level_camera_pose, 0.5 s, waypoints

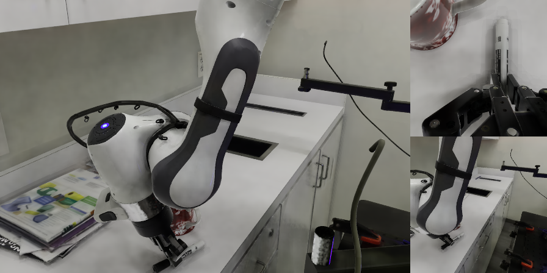R -66 526 609, 25 94 25, 68 1 -74, 15. Camera 544, 0 38 92, 100 0 0
R484632402525594525568501426015

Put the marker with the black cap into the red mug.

R487602403493599492569499427000
